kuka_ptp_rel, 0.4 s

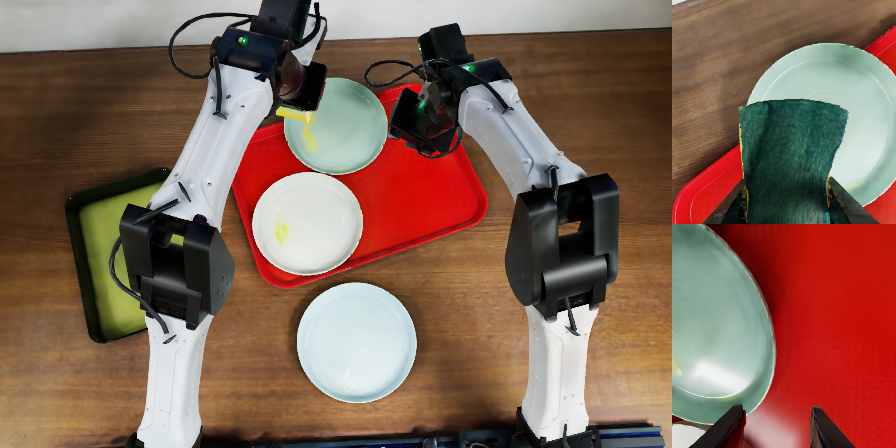R joints 12 129 109 -51 -14 38, 495 -99 83, 24 31 -92, -33 -87 -37, 31. L joints -19 135 134 -60 0 1, 539 62 165, 45 -16 -88, -33 -94 0, 35. Camera 26 25 889, 37 -1 -93, -4 -100 0

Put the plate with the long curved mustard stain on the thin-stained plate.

R: PTP_REL {A1 0.62, A2 2.84, A3 0.92, A4 2.12, A5 0.18, A6 0.59}
L: PTP_REL {A1 -1.26, A2 -2.33, A3 -8.81, A4 8.65, A5 -2.06, A6 -0.35}
L: GRIP(29.1)
